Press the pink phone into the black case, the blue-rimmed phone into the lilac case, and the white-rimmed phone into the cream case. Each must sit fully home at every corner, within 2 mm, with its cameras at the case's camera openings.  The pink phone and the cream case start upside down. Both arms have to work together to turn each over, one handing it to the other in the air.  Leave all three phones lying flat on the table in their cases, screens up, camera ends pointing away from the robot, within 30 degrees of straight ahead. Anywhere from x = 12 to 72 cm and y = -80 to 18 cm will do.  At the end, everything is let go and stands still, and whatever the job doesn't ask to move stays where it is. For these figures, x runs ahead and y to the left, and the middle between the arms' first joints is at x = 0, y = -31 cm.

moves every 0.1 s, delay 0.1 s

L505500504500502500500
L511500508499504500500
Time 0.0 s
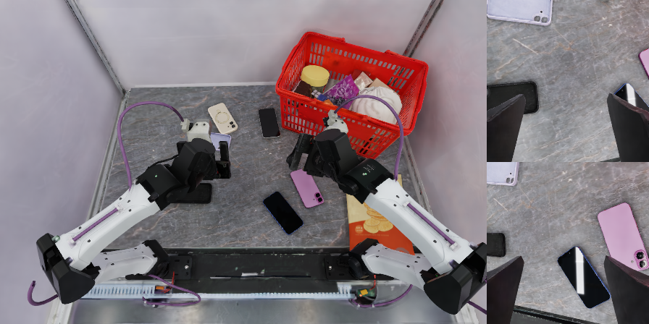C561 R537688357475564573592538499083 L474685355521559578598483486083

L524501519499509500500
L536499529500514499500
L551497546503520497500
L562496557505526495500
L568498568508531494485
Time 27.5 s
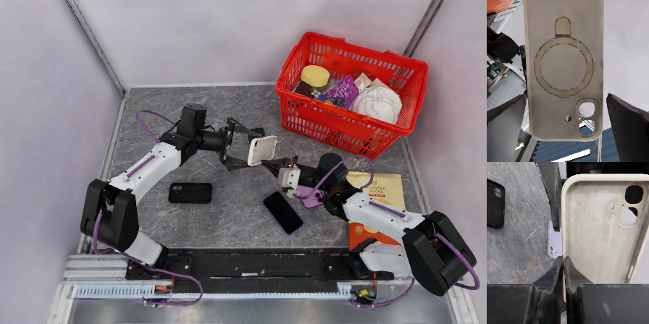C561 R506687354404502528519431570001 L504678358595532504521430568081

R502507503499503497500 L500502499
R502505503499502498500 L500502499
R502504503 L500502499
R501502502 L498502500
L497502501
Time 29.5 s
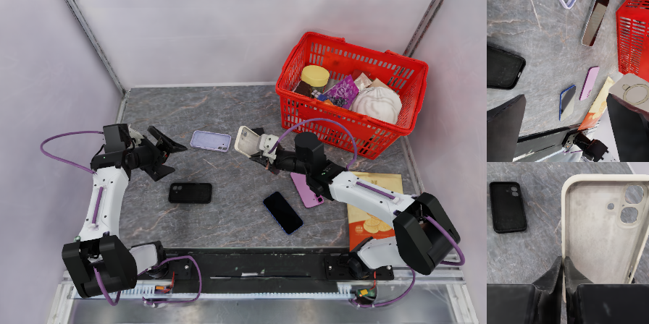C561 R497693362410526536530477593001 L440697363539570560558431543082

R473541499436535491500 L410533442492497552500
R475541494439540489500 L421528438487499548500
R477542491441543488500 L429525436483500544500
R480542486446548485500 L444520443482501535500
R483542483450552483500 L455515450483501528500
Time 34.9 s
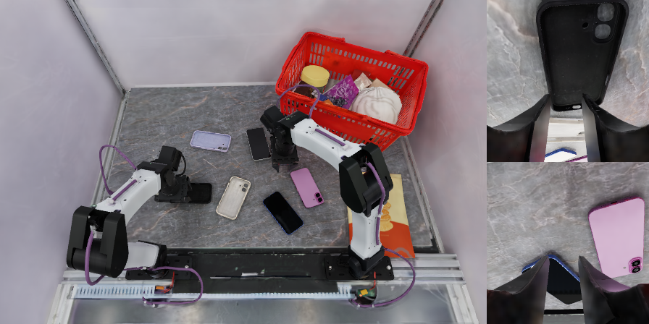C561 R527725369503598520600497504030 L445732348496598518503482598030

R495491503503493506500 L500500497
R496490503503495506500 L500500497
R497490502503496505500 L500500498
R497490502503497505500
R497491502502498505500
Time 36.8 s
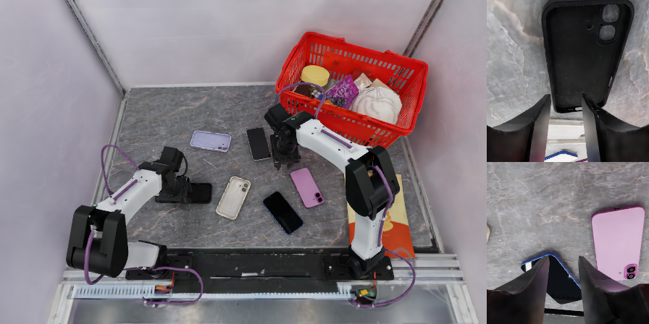C561 R526722370495597523599502512030 L445733347494598517503484599030

L497519492491499503500
L497518492491499503500
L497514493493499502500
L497512494494499502500
L498509496496499501500
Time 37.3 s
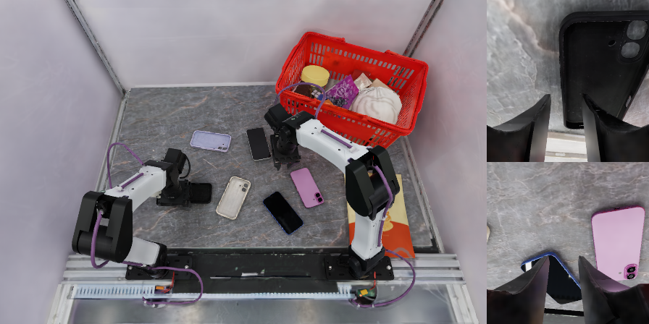C561 R526722370495597523599502512030 L444739345492599507503493600030

L498507497497499501500
L498506497
L498505498
L498505498498499501469
L498505498498499501469
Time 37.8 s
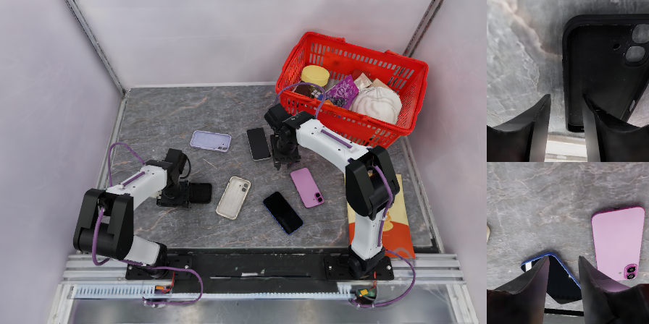C561 R526722370495597523599502512030 L444740344491599505503495600025

L498504498498499501480
L499503499
L499503499
L499503499
L499503499
L499503499
L499503499
L499503499
L499503499
L499503499
L499503499
L499503499
L499503499
L499503499
L499503499
L499503499
L499503499
L499503499
R503502500500499499500 L499501500500499500499
R507504500499498499500 L499499501
R516510500499495499500 L500493504504499499499
R524514502499492499500 L501488507507500499499
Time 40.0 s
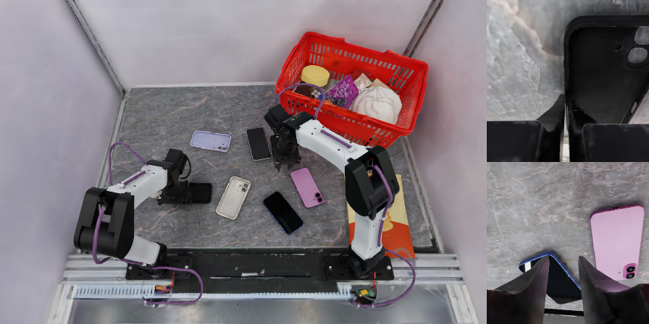C561 R527723369496598522599501512030 L444740344491599505503496600001

R531517502500489500500 L502476512513501497499
R531514504502486502500 L503465517518501496499
R526510505504484504540 L505457521521507496499
R522504506505484505540 L505456521521514497499
R513496509507486506540 L504463520517524500499
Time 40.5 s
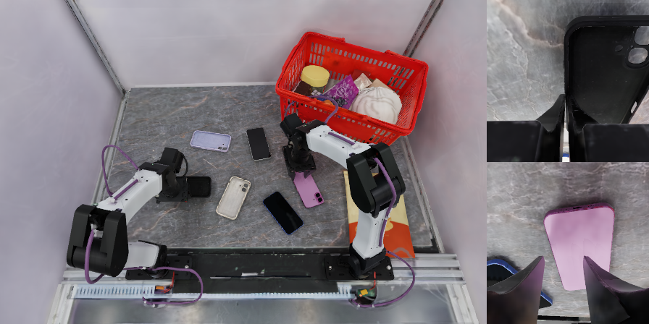C561 R543735366500599514598497521068 L445732348494598520504480598001

R507493510507488506515 L503466521514533504499
R500490509507490506510 L501472525511544507499
R496489509506492505500 L499477527509551510499
R494488508506494505500 L495484528507556512499
R493487508506496505500 L494489528506560513499
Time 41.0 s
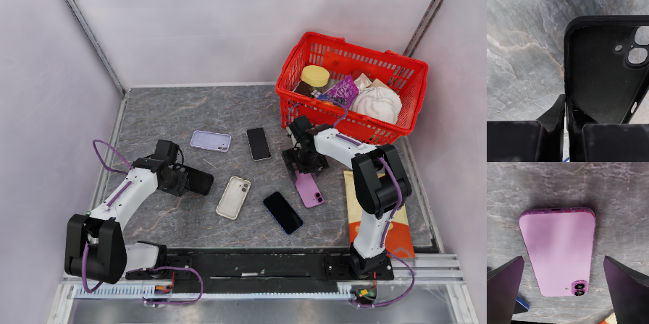C561 R547737366498599515596497529082 L443726352496596528547478585001

R494487507505497505500 L492491530506560512499
R494487507505497505500 L491491533507560512499
R495488506504498504500 L491496532505554510499
R496492505503499503500 L491501530504549508499
R498497503 L493504526502538505499
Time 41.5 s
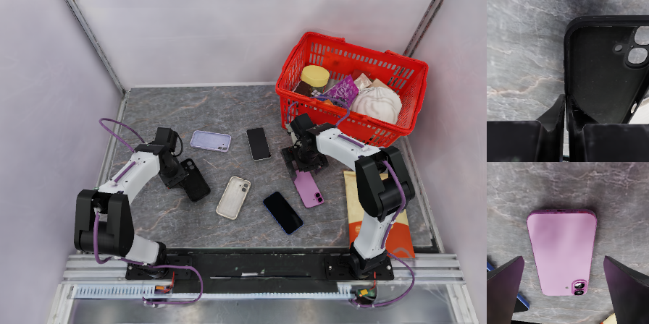C561 R545733368494598519595500531082 L439729358498597524590491542001

L495505522502530502499
L498502519503520500499
L501499518504513498499
L503494518505508497499
L503491519506506496499
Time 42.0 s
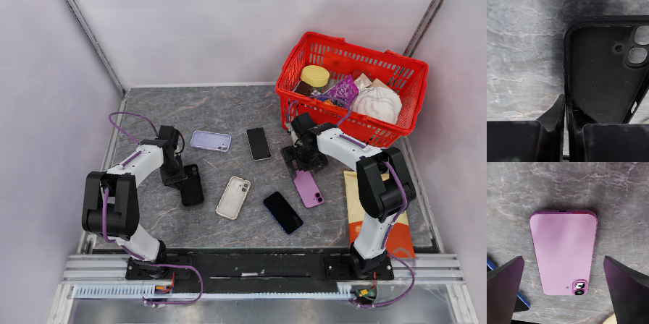C561 R545733368493598519595500531082 L437735358498599517598498522001

L504489519507504496499
L504489518508504496499
L504489518507503496499
L504489517507503496499
L503495514505502496499
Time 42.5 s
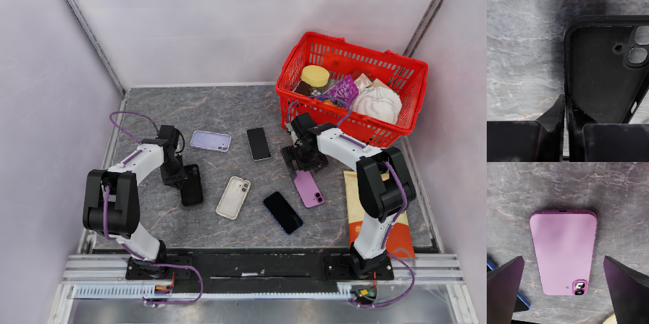C561 R545733368493598520595500531082 L437734360500598518598497519001

L502504508501502498499
L501513500496501499499
L501519495492501500499
L500518494492500500499
R500502499 L500514495494500500499
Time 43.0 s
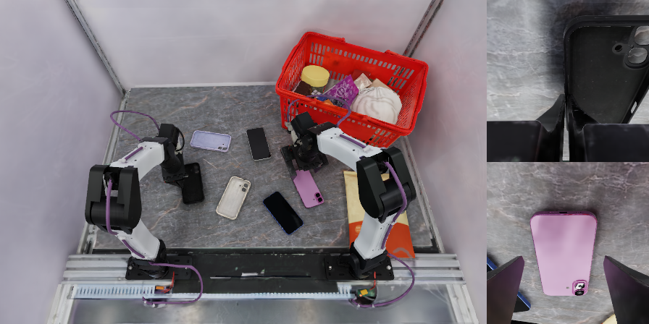C561 R545733368493598520595500531082 L437737361502599515598496518001

R500502499 L500507497
R500502499 L500503499
hold
hold
L500501499499500500529
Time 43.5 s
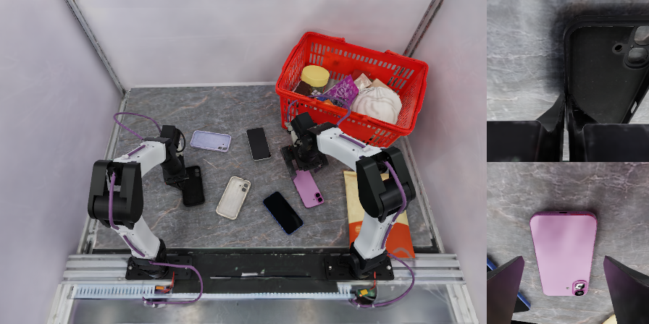C561 R545733368493598520595500531082 L437739360502599512598496518001

L500501499499500500529
L500501499499500500525
hold
hold
hold
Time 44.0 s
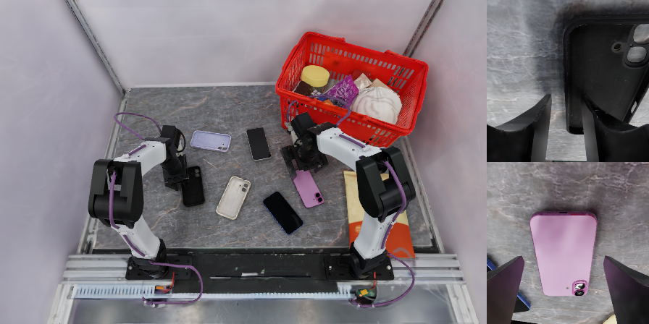C561 R545733368493598520595500531082 L437740360502599512598496518029

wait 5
R500507498498499499500 L500497500501500500500
R500514497496499498500 L500494502503500500500
R501518496495499498500 L501484506507500499500
R502518496494500498500 L501473509511500499500
R502516496495500498500 L502458513518500498500
R502514496495500498500 L502446516522500498500
R501510497497499499500 L501449512521500498500
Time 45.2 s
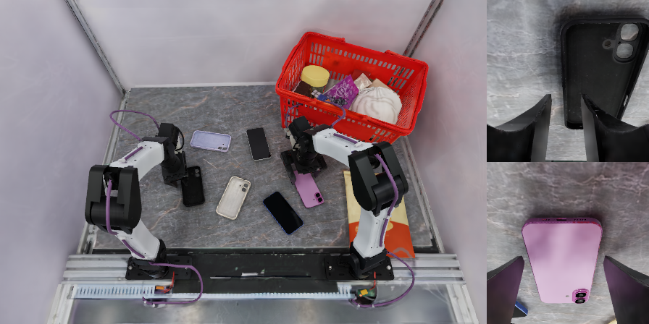C561 R546740367496599513595500531082 L438734362503598520598494518029

R500505499 L501459508517500498500
L501476503510500499500
L500489501505500500500
L500495500
L500496500
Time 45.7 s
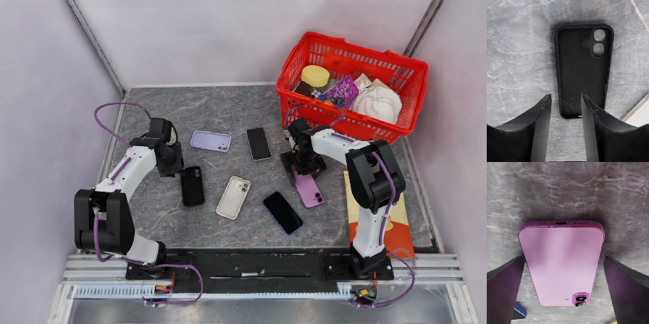C561 R546741366497599511595500531082 L438722365504593536598489516029

R500501500500500500478 L500496500
R500501500500500500478 L500496500
R500501500500500500483 L500496500
R500501499500500500490 L500496500
R500501499500500500489 L500497499
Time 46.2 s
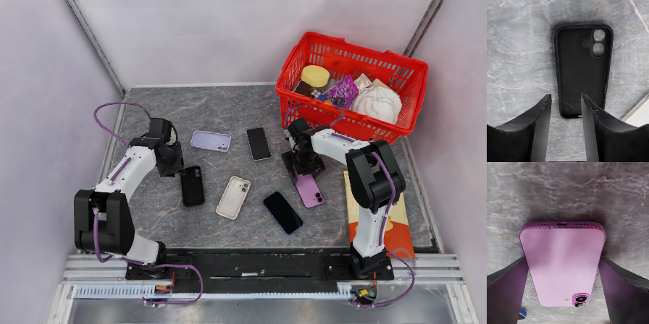C561 R546741366497599511595499531071 L438722365504593537598489516029

R500501499500500500489
hold
L500503499
L500503499
L500503499
L500503499
L500503499
L500503499
L500502500
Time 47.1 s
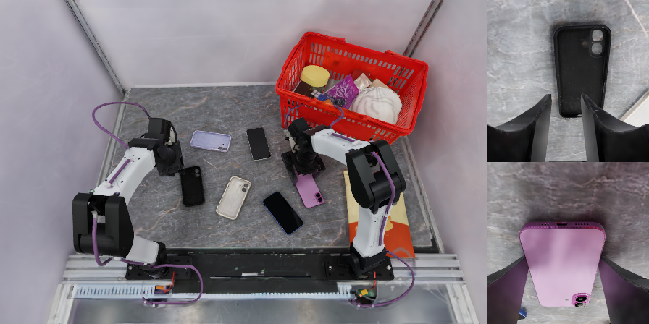C561 R546741366497599511595499531071 L438721365505592538598489516029

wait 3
R500499500
R499497501501500501490
R499491503503500501490
R498484505505500502490
R496471508509500504490
R495458512513500506490
R491442516519499509490
R488431517523499512490
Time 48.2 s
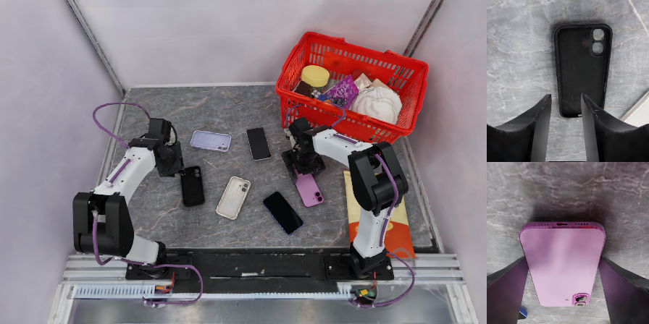C561 R545737368494598518595500531071 L438722365505593537598489516029

R478430517526496517490 L503501498498499497500
R471433516527494521490 L506504495495499495500
R457439515529489526490 L514507487489497489500
R444441514532484530490 L523510479483495483500
R432438510535478534490 L533508469475491475500
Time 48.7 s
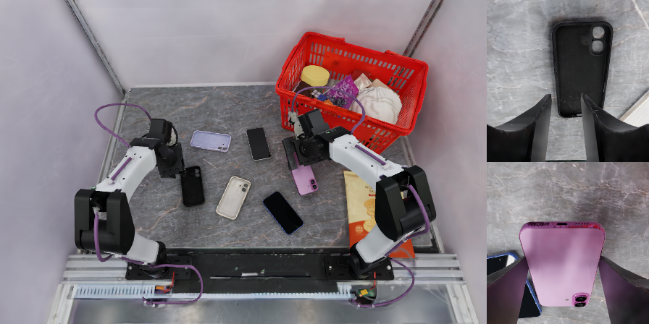C561 R538720372474587542593510536071 L439724364507594533598487517029

R425432508538474537490 L541504463469487469500
R423430502541471538490 L545494460464482465515
R422428497543470537490 L548486459460479463515
R425432485544470536490 L549475462457476463525
R427433477544470535490 L548467467455475463515
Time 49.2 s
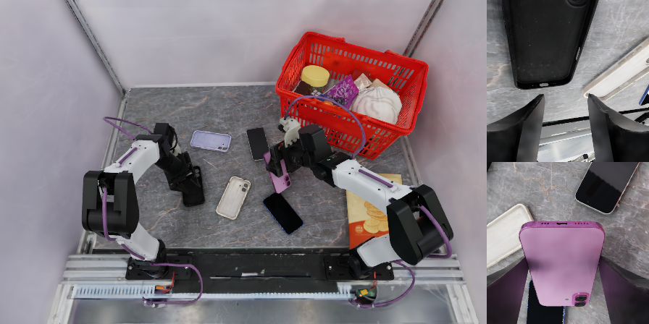C561 R514711368431551551569525568071 L453728352538593499584466543047

R436435467544472535490 L545459475453473464525
R443433460543474535490 L542453482452471465515
R456434459540478532490 L538448491452470467521
R467438460535481530490 L535445498452469468512
R479441470530486525490 L533447505457471472508
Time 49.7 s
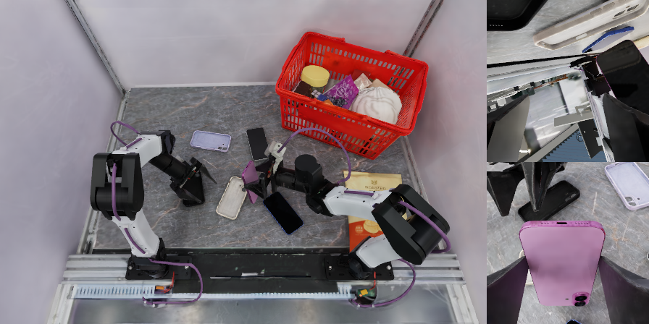C561 R497707352409516538540516590071 L465720347567570477557471577077

R486444479525490522490 L531451509461473475500
R490450489520494517490 L532458508468479480500
R493458495515497513490 L534465504473483484500
R495466498512499510490 L533473498479489488500
R496472500510499508490 L531479495485492491500
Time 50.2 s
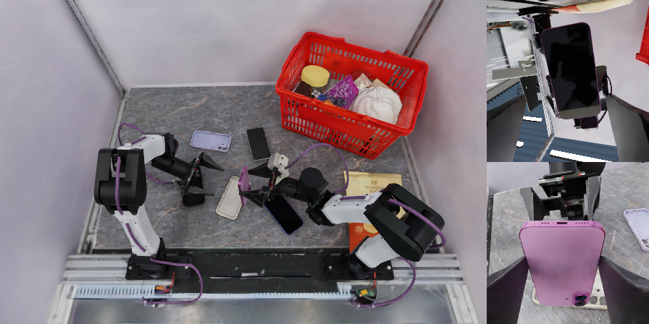C561 R493699345404496529529506596071 L475711349585546475532491594081

R496475500508499507490 L524479497491494492500
R496476501508500506490 L517478499495495493500
R496478501507500505490 L511479501496496493500
R497482501506500504490 L507481500496496494500
R498484502504500504490 L505482498496497494500
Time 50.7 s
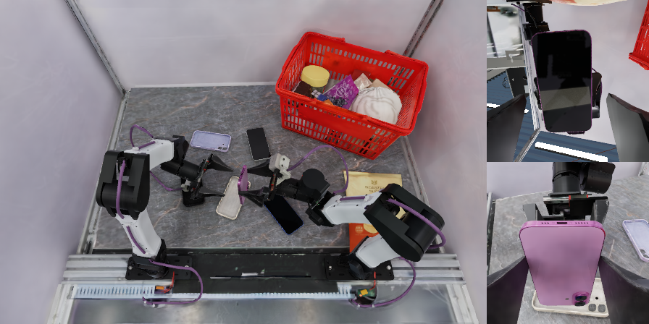C561 R493696344404492528528503596071 L482710348587543476528497596081

R498486503503500503490 L504482496496498494500
R499489503502500502490 L504481496497498494500
R500493502 L504481496497499494500
R501498500 L504483496497499494500
L503488496497499496500
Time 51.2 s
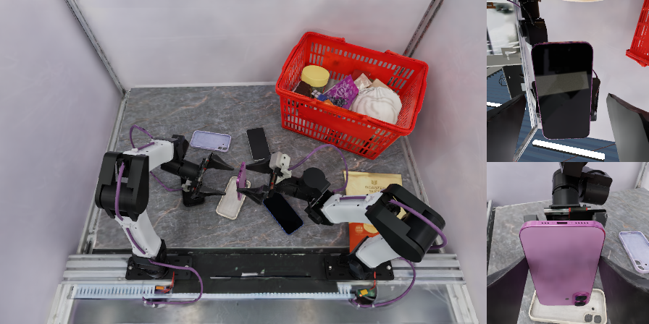C561 R492691345405487527527500596071 L482707348589540477527496596081

R501504501 L501493497497499497500
R501505501 L500498498
R500505501
R500505500
R500504500 L499502500
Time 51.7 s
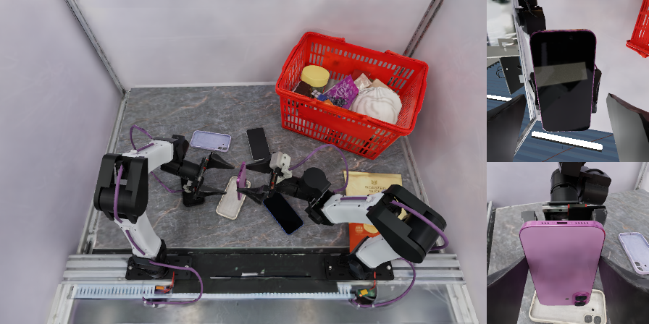C561 R492691345405488527527500596071 L483705348590536477526498597081

R500503500 L499502500
R500502500 L499502500
L499502500
L499502500
L499502500
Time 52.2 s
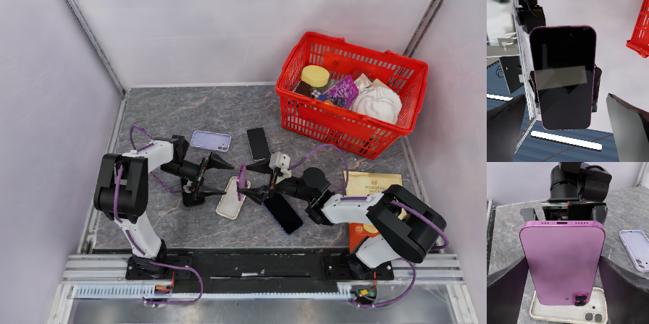C561 R492692345404488527527500596071 L483705347590536477526499597081

L499502500
hold
L501502500
L503501499500500501500
L506501498499501501500
L510500497
L513499497500501501500
L515498497
L515497499
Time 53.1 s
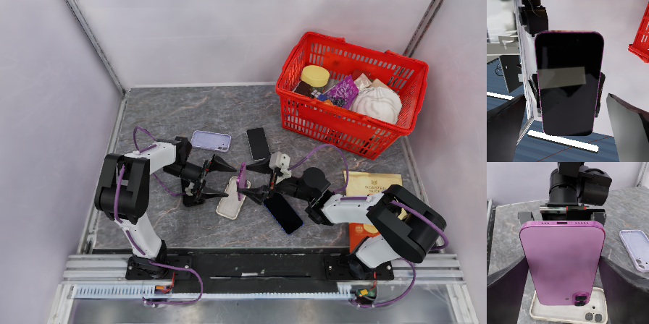C561 R492692345404488527527500596071 L485706345589537474527503596081

L515496501
L515497502503499500500
L515497502503499500500
L512497503503498500500
L510497504503498499500
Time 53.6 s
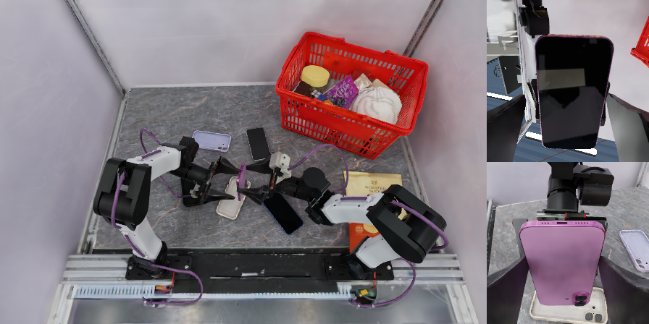C561 R492692345404489527527500596071 L490706343589537473527505596081

L507497505503499499500
L506497505504500499500
L505497504504500499500
L505497504504500499500
L505497503504500499478
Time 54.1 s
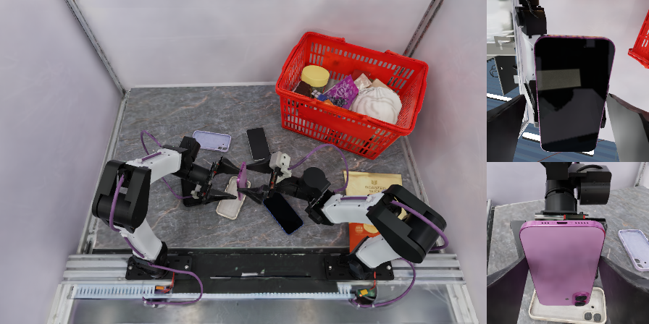C561 R492692345405489528528500596071 L491706344589537475525505597081

L504497503504501499478
L503497502504501499483
L503497500504501499489
L503497500503501499489
L503497500503501499489
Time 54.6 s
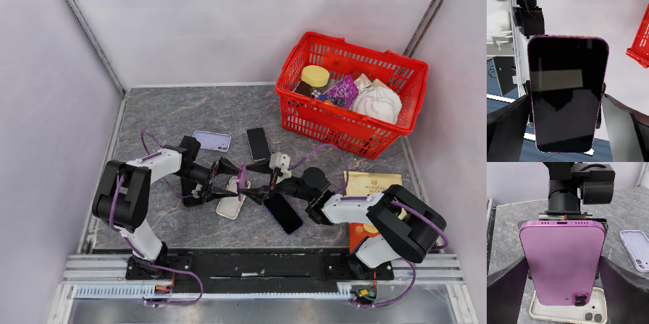C561 R492692345404489527527500596071 L491706345589537476525505597071

L503497500503501499490
L503497500
L502497500
L502497500
L503497499
L502497499
L502497500
L502498500
L502498499
L502498499
L502498500
L502498500
L502498500
R500501500499501501514 L502498499
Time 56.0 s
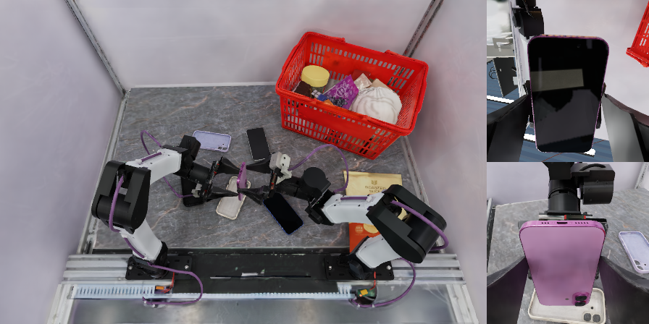C561 R492692345404488527527499596071 L491706345589538476524504597071

R500501500499501500512 L502498499
R500501500499501500510 L502498499
R500506500 L498499503
R501507501497501498500 L495499505
R501507501497500498500 L496499504
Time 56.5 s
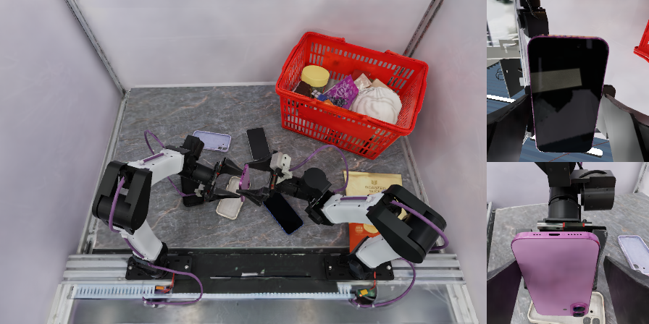C561 R492690345405486527527498596082 L493705343589538474528500596071

R501506501 L496499503
R501506500 L497499503
R501506501 L497499502
R501504501
R501502500
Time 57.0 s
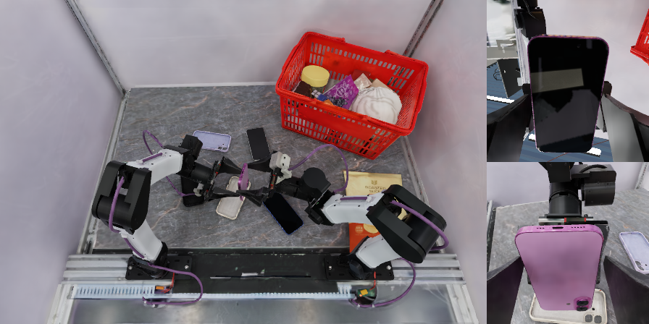C561 R492692345404488527527500596082 L492705344589538476526501597071

R502501499
R503500498
R510499497
R516499495
R527504496499501499500 L499499501
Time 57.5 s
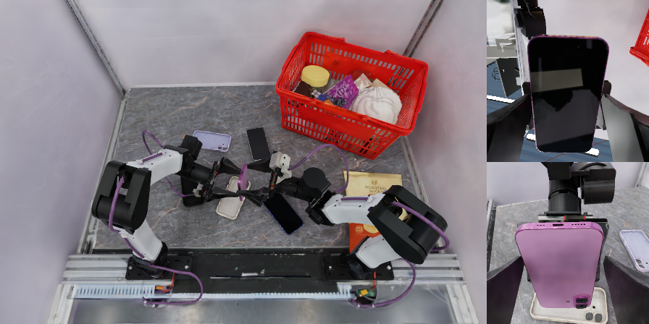C561 R493692345405488528528500596082 L492705344589538475526502597071

R533508497496501498500 L498500501
R539519502490503494500 L495502502505502502490
R543529506484505492500 L494505502509503505490
R544540513475508489500 L491510502517507510490
R544548517467510487500 L489516501523510516490
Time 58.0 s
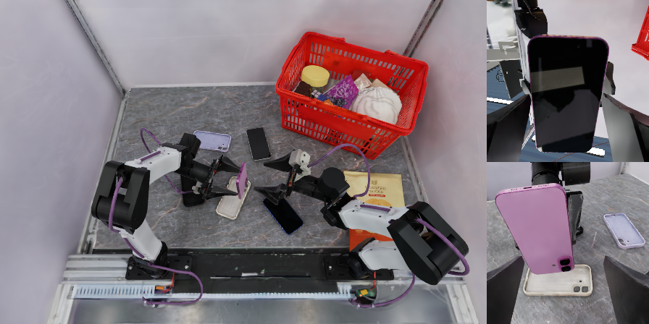C561 R507694348407493537536505593082 L491704345589539476527496596071

R535546525463512487500 L484521502532514522490
R526540531462513488500 L481524503538517526490
R508520544468514489500 L475524506542520530490
R497511555472516489500 L471524508544523533490
R486506565477518488500 L464526515544524537490
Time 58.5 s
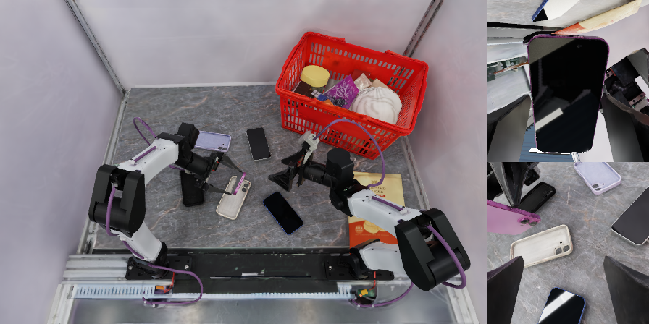C561 R518703361416520550554531578082 L486708348574566485545468583071

R480504571480520486500 L459530518543525540490
R474506568483520484500 L451534524541524543490
R471508564485519483500 L445536531540523546490
R477512552487518484500 L441535537537520547490
R483516542489516485500 L440533543536518546490
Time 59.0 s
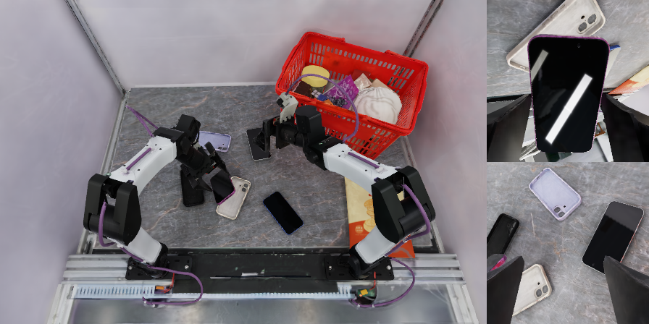C561 R506699392434543561575535556082 L470717355534594509582465545071

R491518527491513487500 L444531541531515541490
R494516518493510489500 L447530537527512537490
R498512509496506493500 L458526529520508528490
R499508505498504495500 L467523524517505521490
R499506502499502498500 L477517520513502514490
